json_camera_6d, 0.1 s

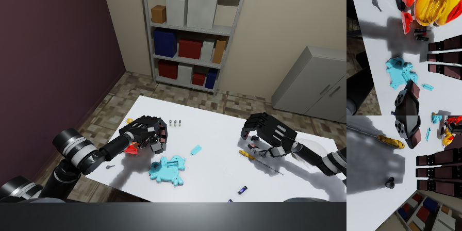R 371 123 752, -93 33 14, -16 -74 66, 39, tips -24 92 161, -34 129 158, -38 153 136, -36 171 109. L -65 144 687, 94 25 23, 23 4 -97, 76, tips -25 -97 157, -9 -176 184, -16 -199 159, -15 -216 130. Base. Camera 738, 0 -64 -77
{"right": {"position": [0.371, 0.123, 0.752], "rotation": [-0.324, -0.590, -0.740, -0.161, -0.736, 0.657], "gripper": 0.039, "thumb": [-0.024, 0.092, 0.161], "index": [-0.034, 0.129, 0.158], "middle": [-0.038, 0.153, 0.136], "ring": [-0.036, 0.171, 0.109]}, "left": {"position": [-0.065, 0.144, 0.687], "rotation": [0.252, -0.968, 0.017, 0.229, 0.043, -0.972], "gripper": 0.076, "thumb": [-0.025, -0.097, 0.157], "index": [-0.009, -0.176, 0.184], "middle": [-0.016, -0.199, 0.159], "ring": [-0.015, -0.216, 0.130]}, "base": [0.000, 0.000, 0.000]}

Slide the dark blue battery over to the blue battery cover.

{"right": {"position": [0.371, 0.123, 0.752], "rotation": [-0.323, -0.589, -0.741, -0.161, -0.737, 0.657], "gripper": 0.038, "thumb": [-0.024, 0.092, 0.162], "index": [-0.034, 0.129, 0.158], "middle": [-0.038, 0.152, 0.136], "ring": [-0.036, 0.171, 0.109]}, "left": {"position": [-0.073, 0.143, 0.690], "rotation": [0.244, -0.970, 0.004, 0.243, 0.057, -0.968], "gripper": 0.076, "thumb": [-0.026, -0.097, 0.157], "index": [-0.009, -0.176, 0.184], "middle": [-0.015, -0.199, 0.159], "ring": [-0.015, -0.217, 0.130]}, "base": [0.000, 0.000, -0.001]}
